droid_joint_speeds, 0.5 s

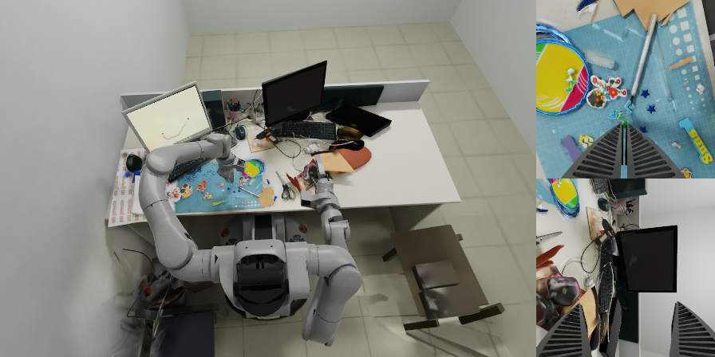R joints -126 13 10 -168 -82 16 56, 439 -240 286, 94 2 -33, 33 2 94, 119. L joints -18 29 129 -86 -34 28 -54, 539 160 35, 0 0 -100, -96 27 0, 3. Camera -189 -26 1308, 50 -1 -87, -4 -100 -2

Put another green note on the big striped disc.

[0.00, 0.00, 0.00, 0.00, 0.00, 0.00, 0.00, 0.01, 0.00, -0.01, 0.00, 0.01, 0.00, 0.00, 0.00, 0.98]
